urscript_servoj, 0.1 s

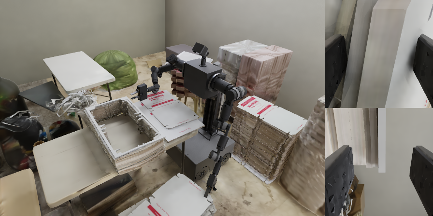R joints 136 -38 -2 106 -54 -62 -151, 531 -352 152, 100 10 -1, 1 1 100, 40. L joints -93 -92 65 -48 -19 -5 -68, 443 628 -277, 75 34 -57, 52 23 82, 46. Camera 1260 1238 1198, -46 -68 -56, -83 56 0
servoj([2.3677, -0.6597, -0.0358, 1.8496, -0.9476, -1.0761, -2.6342]) # right
rq_move(135) # right
servoj([-1.6285, -1.6058, 1.1408, -0.8420, -0.3290, -0.0958, -1.1923]) # left
rq_move(119) # left

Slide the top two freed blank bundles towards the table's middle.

servoj([2.3842, -0.6545, -0.0417, 1.8546, -0.9389, -1.0776, -2.6319]) # right
rq_move(137) # right
servoj([-1.6277, -1.6060, 1.1403, -0.8449, -0.3280, -0.0939, -1.1923]) # left
rq_move(255) # left
